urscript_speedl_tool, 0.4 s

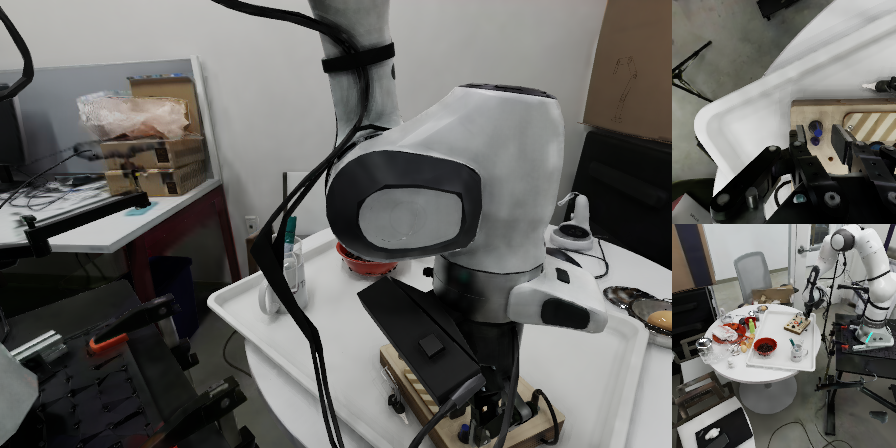R 125 354 262, 1 100 -1, -33 1 94, 28. Camera 417, -2 39 92, 100 6 0

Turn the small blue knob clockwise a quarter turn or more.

speedl(in_tool([0.000, -0.001, 0.002, 0.01, 0.00, 0.00]), a=5)
rq_move(169)
